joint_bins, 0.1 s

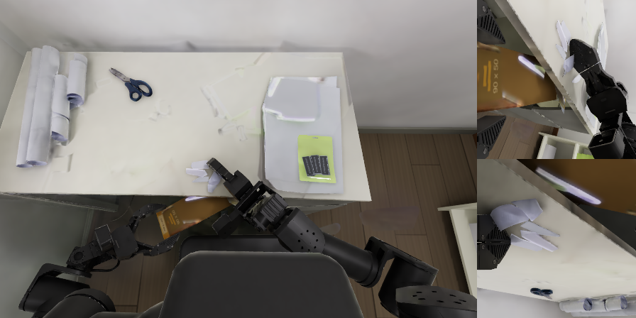R joints -5 -32 59 -125 76 20 40, 359 92 13, 63 59 -50, 33 38 86, 0. L joints 61 36 18 -116 20 -18 -48, 191 206 -28, 47 -79 -39, -85 -53 5, 91. Camera 147 9 724, 30 0 -95, 1 -100 0

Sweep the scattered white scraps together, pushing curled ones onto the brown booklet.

128 128 128 128 129 128 128 0 128 128 128 128 128 128 128 166
